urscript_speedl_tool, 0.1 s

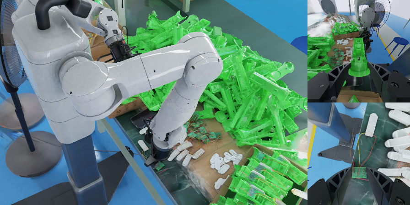R 19 1119 764, -13 98 12, 69 0 72, 35. L -75 915 1008, 43 58 -69, -85 0 -53, 53. Camera 1141, 0 71 70, 100 0 0

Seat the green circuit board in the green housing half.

speedl(in_tool([-0.049, -0.014, -0.010, 0.01, 0.03, 0.12]), a=5) # right
rq_move(255) # right
speedl(in_tool([0.000, 0.000, 0.000, 0.00, 0.00, 0.00]), a=5) # left
rq_move(218) # left
